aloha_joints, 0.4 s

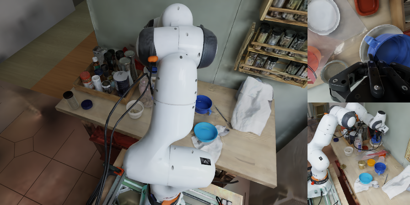R joints 15 33 4 -97 7 137 32, 660 244 110, 6 16 -98, 33 93 17, 4. Camera -202 -32 854, 60 22 -77, 35 -94 0
[0.258, 0.569, 0.071, -1.697, 0.129, 2.383, 0.559, 0.05]

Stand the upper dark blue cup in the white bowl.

[0.257, 0.595, 0.075, -1.702, 0.130, 2.415, 0.554, 0.00]
